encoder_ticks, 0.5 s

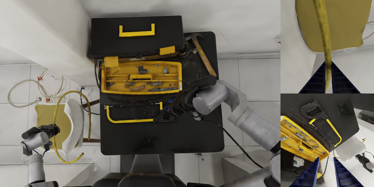R joints 53 -144 -61 -108 -140 52 69, 340 -120 334, -10 36 -93, -80 52 29, 37. L joints 8 50 6 -68 58 48 -61, 229 588 -19, 21 14 -97, 5 99 15, 13. Camera 307 -31 1200, 10 4 -99, 0 -100 -4
2652,410,1351,816,451,2643,2833,37,2139,2613,2113,1275,2703,2596,1352,13

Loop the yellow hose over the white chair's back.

2652,410,1351,816,451,2643,2833,37,2139,2612,2112,1277,2706,2592,1356,46
